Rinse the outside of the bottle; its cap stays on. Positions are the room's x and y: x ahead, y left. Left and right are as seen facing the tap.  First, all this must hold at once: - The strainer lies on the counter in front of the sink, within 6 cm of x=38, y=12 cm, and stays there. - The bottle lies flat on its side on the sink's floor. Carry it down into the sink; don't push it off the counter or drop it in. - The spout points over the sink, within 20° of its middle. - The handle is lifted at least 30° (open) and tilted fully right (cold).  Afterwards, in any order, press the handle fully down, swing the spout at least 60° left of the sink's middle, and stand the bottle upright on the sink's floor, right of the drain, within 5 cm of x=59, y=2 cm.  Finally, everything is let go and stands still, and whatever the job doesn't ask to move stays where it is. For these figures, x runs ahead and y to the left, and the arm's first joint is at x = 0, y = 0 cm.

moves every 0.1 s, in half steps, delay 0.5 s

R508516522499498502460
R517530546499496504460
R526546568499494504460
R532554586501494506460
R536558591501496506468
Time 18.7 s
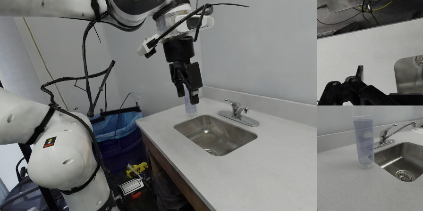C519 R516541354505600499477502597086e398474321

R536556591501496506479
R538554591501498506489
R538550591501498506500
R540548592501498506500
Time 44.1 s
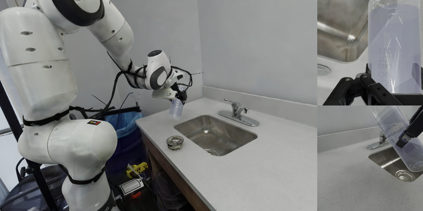C519 R516579463524590537422494563065e447467354

R523472483500550520490
R528474486503550522490
R529478492506552522490
R531482496507552523490
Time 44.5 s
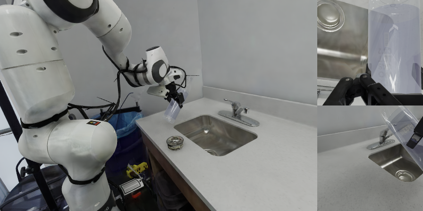C519 R514580455520595525442491581065e446467350

R531486499507552523490
R533488500506552525490
R534490501506552525490
R537488501506552525490
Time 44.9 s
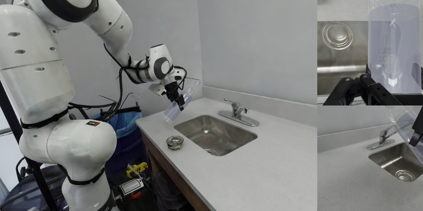C519 R517581450516597520465486593065e447467350

R537488501506552525490
R536488503507554523490
R536488503507554523490
R533490503506552525490
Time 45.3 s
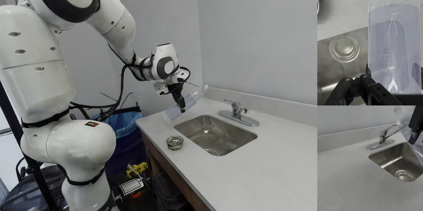C519 R519582447510598519488483598065e448467351

R533490503506552525490
R533488503506552525490
R533488503508552526490
R533488503508552526490
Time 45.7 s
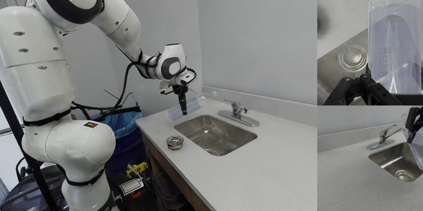C519 R523585444505598518516481597065e450468353

R533488503509552525490
R533488503509554525490
R533488503509554525490
R532486505508552526490
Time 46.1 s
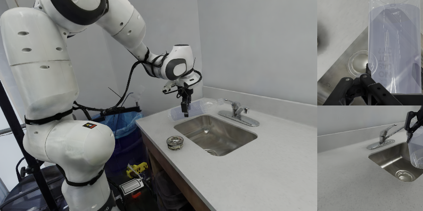C519 R526587441498598519542483589065e452469356

R532486505508552526490
R534488506508552526490
R535512507509548525490
R535536510508542522490
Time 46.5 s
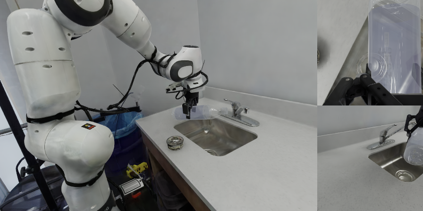C519 R531590438493597523568488572065e455470357

R532540515508532516490
R531554519507522511490
R532562527506514505490
R533568533507508501490
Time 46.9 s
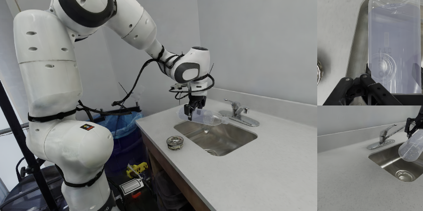C519 R534593435488596527585496553065e457472360

R531550535508502499490
R533552533508500499490
R534556531510500497490
R534564531510500497490
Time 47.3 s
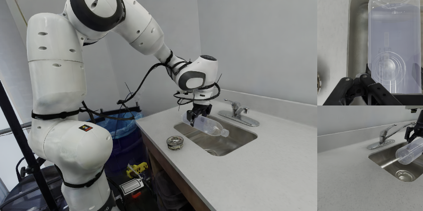C519 R536604434485595528590502543065e462475366

R531548529510500497490
R526554528508498496490
R526560528510498497490
R524562528510500497490
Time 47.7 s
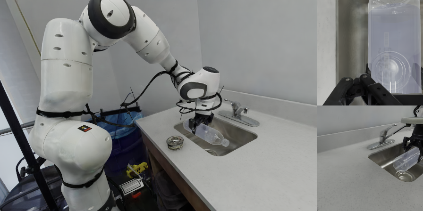C519 R537614435484595527591503542065e466480372

R523552526510500497490
R523546526508500496490
R523534526510500497490
R522524527510500497490
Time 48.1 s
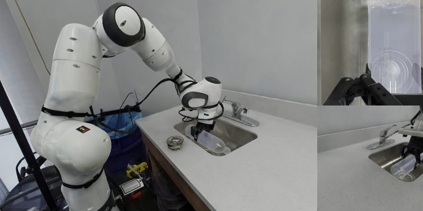C519 R538625435484595527591503542065e470486377

R520518526510500497490
R519512525510500497490
R519508525510500497490
R517504523510500497490
